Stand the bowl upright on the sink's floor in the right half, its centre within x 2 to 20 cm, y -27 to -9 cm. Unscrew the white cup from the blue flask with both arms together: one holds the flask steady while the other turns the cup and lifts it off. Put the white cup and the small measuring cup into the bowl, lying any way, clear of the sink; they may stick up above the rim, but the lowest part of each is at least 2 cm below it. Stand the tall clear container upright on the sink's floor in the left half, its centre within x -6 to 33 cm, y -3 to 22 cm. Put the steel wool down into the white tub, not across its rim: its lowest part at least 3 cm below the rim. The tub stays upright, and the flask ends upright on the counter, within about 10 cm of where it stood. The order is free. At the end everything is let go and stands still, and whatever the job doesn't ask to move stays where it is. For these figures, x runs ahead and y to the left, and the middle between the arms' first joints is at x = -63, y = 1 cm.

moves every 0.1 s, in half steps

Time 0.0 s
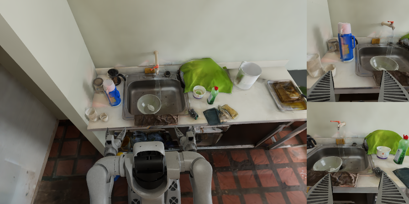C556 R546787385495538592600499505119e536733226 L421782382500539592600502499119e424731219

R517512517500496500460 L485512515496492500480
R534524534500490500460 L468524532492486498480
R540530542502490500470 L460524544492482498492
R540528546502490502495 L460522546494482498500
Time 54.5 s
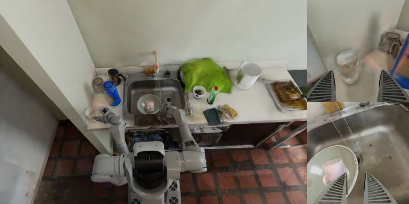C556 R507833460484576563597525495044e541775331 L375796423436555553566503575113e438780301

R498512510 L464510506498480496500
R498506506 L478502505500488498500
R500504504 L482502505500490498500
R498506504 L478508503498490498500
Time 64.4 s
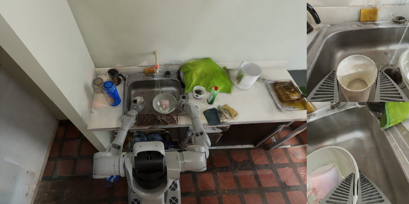C556 R541847476484575564597525495008e557766344 L453837479509559580599502488098e413769332

R502504498 L502520504
L502512504
L502510504
L502508504
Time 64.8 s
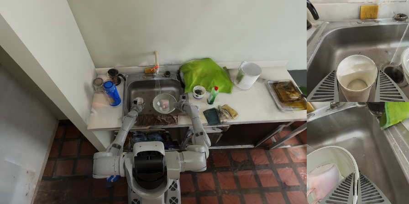C556 R541848476484575564597525495008e557766344 L453840479509559580599502488098e414769333

L502508504
L502506504
R500502500 L502508504
L502504504
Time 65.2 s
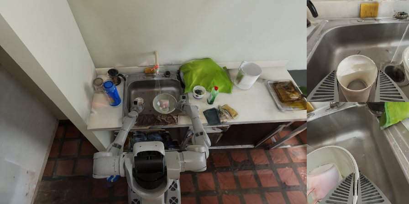C556 R541848476484576564597525495008e557766344 L453842479509559580599502488098e414769333

L502500504
L502496504
L502496504
L502496502
L502496502
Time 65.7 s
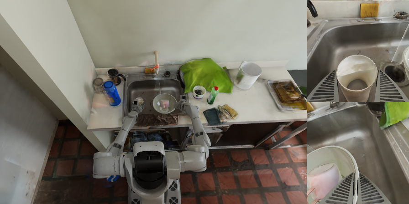C556 R541848476484576564597525495008e557766344 L453842479509559580599502488098e414769334

hold
hold
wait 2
R500500500500500500538 L500498500500500500520
R500500500500500500538 L500500500500500500520
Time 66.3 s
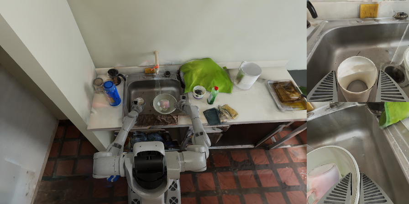C556 R542848476484576563597524495031e557766344 L453842479509559580599502487110e414769334

R500498502500500500524 L500502500498500500513
R500498502500500500505
hold
L498504498
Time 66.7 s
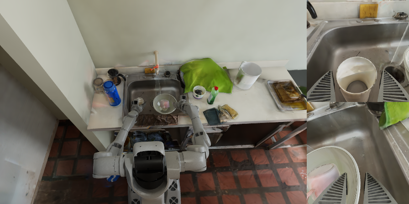C556 R542848476484576563597524495044e558766343 L453842480509559580599502487116e414769333

hold
R505476482 L497484474
R510454462 L494466450
R511446448 L491456437
R509448446502498500500 L489458433500498500500
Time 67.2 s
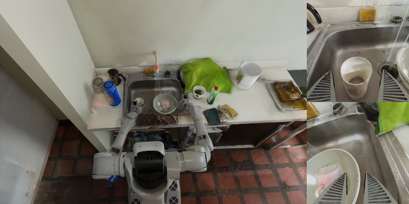C556 R544838471484575565597524495044e561769338 L453833472509559581599502487116e411772325

R508438452506496496500 L491446439
R508434452508494494500 L495438444502498500500
R506426460512494493500 L494426456504496500500
R506422464514494491500 L496422460504494498500
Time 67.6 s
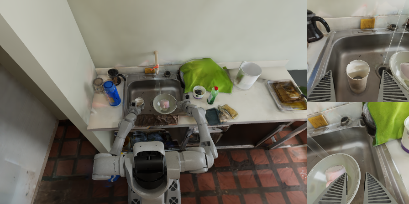C556 R546822464486570570598520500044e567771328 L451819462507557582599503490116e410775316

R502420466516492491500 L498416464504494498500
R502418468518492491500 L502414466504496498500
R501456478510494494500 L503450480
R499492488 L502486492
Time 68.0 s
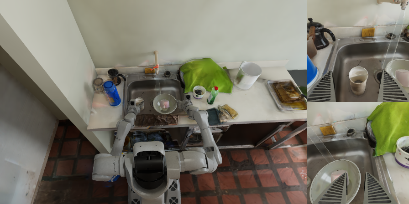C556 R547809460487564576599514506044e572772321 L451806458505554584600502492116e411776312

R498502494 L500502496
R496500496 L500502496
R496498498
hold
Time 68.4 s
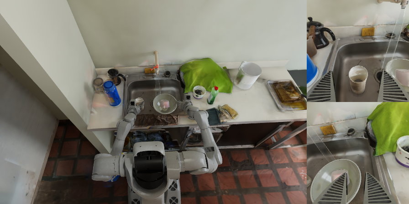C556 R547810460486564576599514506044e572772321 L451806457505555584600502492116e411776312

hold
hold
hold
hold
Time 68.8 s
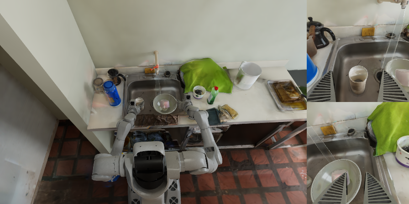C556 R546809460486564576599515506044e572772321 L451806457505555584600502492116e411777312

hold
hold
hold
hold
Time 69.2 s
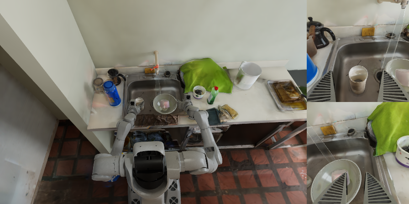C556 R546809460486564576599515506044e572772321 L451806457505555584600502492116e411777312

hold
hold
hold
hold
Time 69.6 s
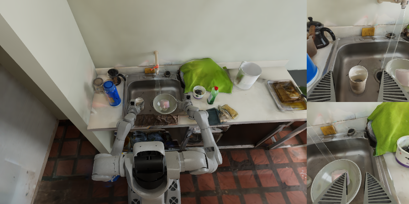C556 R546809460486564576599515506044e572772321 L451806457505555584600502492116e411777312

done
